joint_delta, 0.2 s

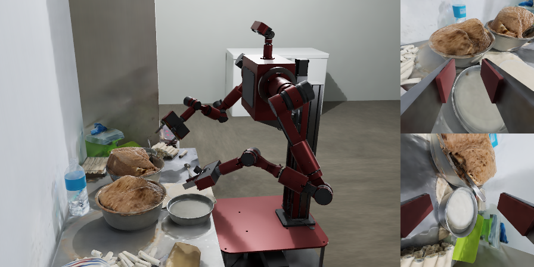R joints 125 -65 -120 -103 36 61 -62, 531 -184 179, 73 44 -53, 61 -6 79, 92. L joints -64 -63 104 -144 -8 51 -11, 429 407 193, 80 -33 -50, -38 -93 0, 34. Camera 522 1775 917, -10 -93 -34, -99 11 0

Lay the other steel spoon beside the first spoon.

R596499429547540532395499 L497502499500499502499499
